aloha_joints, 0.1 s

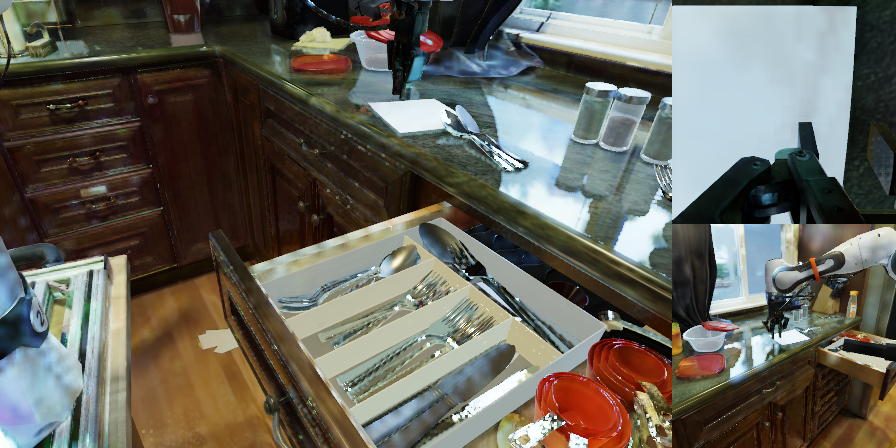R joints 25 45 7 -65 -6 110 37, 658 371 23, -3 0 -100, 10 99 -1, 35. Camera 211 -394 278, 31 78 -55, 93 -37 0
[0.430, 0.783, 0.129, -1.134, -0.103, 1.914, 0.649, 0.40]

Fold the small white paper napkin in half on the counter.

[0.431, 0.784, 0.126, -1.139, -0.108, 1.942, 0.653, 0.39]
